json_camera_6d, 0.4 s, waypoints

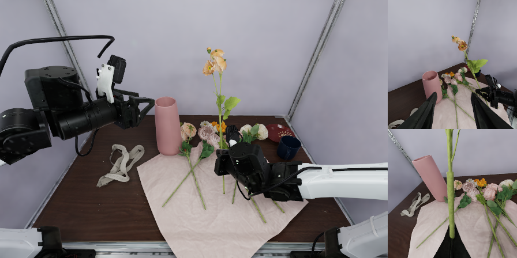R 84 80 616, -38 -28 88, 92 -2 39, 0. L -132 -75 466, 62 -37 70, 79 35 -51, 58. Camera 667, 1 -77 -64
{"right": {"position": [0.084, 0.080, 0.616], "rotation": [0.086, -0.961, -0.264, 0.922, -0.024, 0.386], "gripper": 0.000}, "left": {"position": [-0.132, -0.075, 0.466], "rotation": [0.061, -0.860, -0.507, 0.786, 0.354, -0.507], "gripper": 0.058}}

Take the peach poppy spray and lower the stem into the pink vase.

{"right": {"position": [0.080, 0.011, 0.574], "rotation": [0.201, -0.786, -0.585, 0.838, -0.171, 0.518], "gripper": 0.000}, "left": {"position": [-0.073, -0.101, 0.425], "rotation": [0.031, -0.801, -0.598, 0.655, 0.468, -0.593], "gripper": 0.058}}
